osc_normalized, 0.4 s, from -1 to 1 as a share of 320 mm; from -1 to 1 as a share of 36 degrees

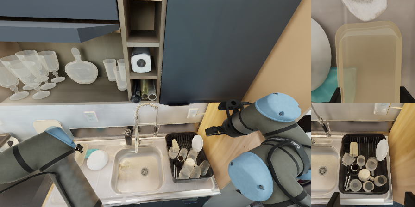R 374 -325 719, 44 -3 -90, 1 -100 4, 88. L 639 570 188, 0 -19 -98, 0 98 -19, 78. Camera 43 12 1183, 77 -10 -63, -9 -99 4

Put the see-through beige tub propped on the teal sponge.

[0.000, 0.000, 0.000, 0.000, 0.000, 0.000, -1.00, 0.000, 0.000, -0.013, 0.000, 0.000, 0.000, 0.16]
